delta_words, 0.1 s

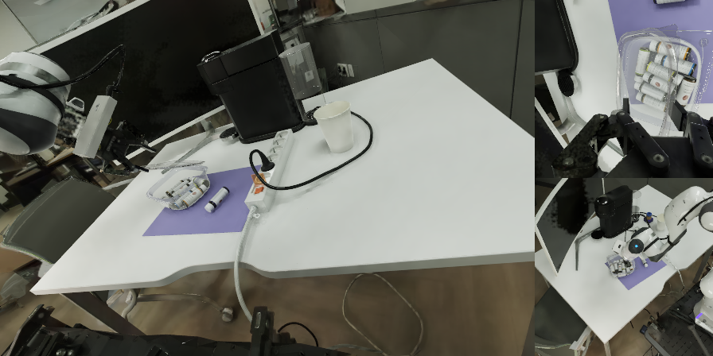R -431 204 610, 29 85 43, -47 52 -71, 54. Camera 363, -21 52 83, 93 38 0

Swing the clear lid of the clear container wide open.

R right 27 up 21 away 26 tipnear 4 cw 2 tipleft 3 open 1
